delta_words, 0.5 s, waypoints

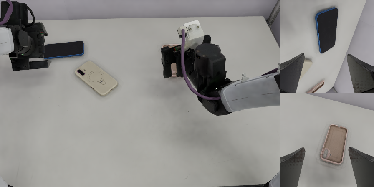R 123 579 557, -30 20 93, 94 -8 32, 88. L -301 611 611, -16 77 62, -11 -63 77, 84. Camera 707, 1 81 58, 100 -2 0

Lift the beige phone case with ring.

R left 46 up 91 near 106 tipaway 26 ccw 30 tipright 3 open 1 L right 87 up 4 near 44 tipnear 11 cw 12 tipleft 36 open 5
